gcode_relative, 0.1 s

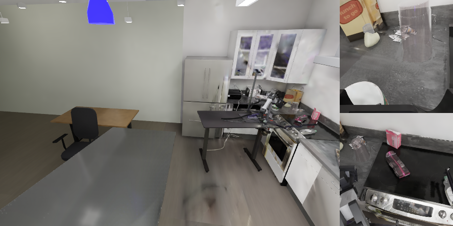R 467 420 88, 81 44 -37, 39 -90 -21, 51. Camera -1132 -2548 1230, -13 90 -42, 99 14 0

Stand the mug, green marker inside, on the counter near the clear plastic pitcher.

G91 G1 X7.4 Y-14.8 Z-1.5 A4.4 B-0.4 C-5.2 S59.2
